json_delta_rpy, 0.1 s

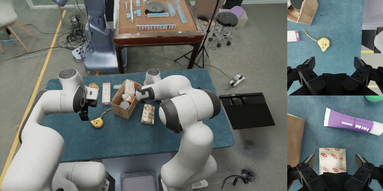R 512 -129 95, 0 0 -100, -20 -98 0, 85. L 329 246 310, 0 1 -100, -100 1 0, 85. Camera -129 -33 1147, 55 -4 -83, -5 -100 1

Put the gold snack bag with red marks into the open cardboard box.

{"right": {"position": {"x": -0.2, "y": -0.1, "z": -0.5}, "rotation": {"roll": -0.2, "pitch": 0.2, "yaw": 0.0}}}
